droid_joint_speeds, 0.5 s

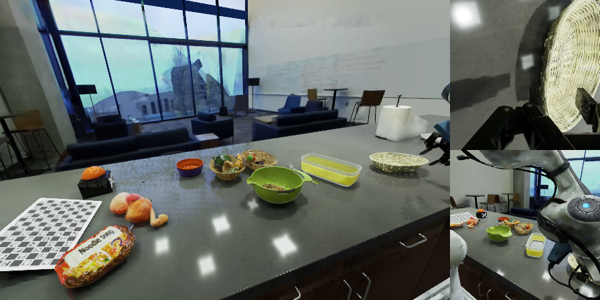R joints 2 -7 -54 -146 63 160 -9, 344 -408 98, 58 -12 -81, 79 -16 59, 48. Camera -15 595 430, 89 -30 -34, -34 -94 -6

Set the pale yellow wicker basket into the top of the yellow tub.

[0.03, 0.43, 0.00, 0.17, 0.55, -0.23, -0.34, 0.45]
